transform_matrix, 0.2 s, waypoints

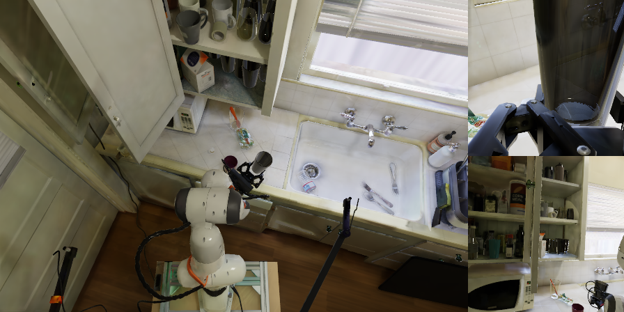R 520 -215 129, 74 -67 -8, -67 -72 -19, 65. Camera -132 -81 1507, 46 0 -89, -1 -100 0
matrix: -0.073 -0.671 0.738 0.520 -0.196 -0.716 -0.670 -0.215 0.978 -0.194 -0.079 0.129; gripper: 0.065

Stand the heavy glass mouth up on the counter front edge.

matrix: 0.043 -0.654 0.755 0.513 -0.034 -0.757 -0.653 -0.228 0.998 0.002 -0.055 0.079; gripper: 0.025
